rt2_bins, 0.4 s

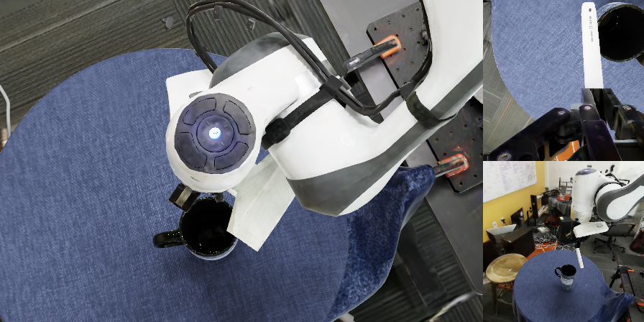R 492 -25 299, 0 -14 -99, 87 49 -7, 16. Camera 543 178 1288, -9 -19 -98, -90 44 0

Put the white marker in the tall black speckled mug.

0 141 143 132 108 115 124 254
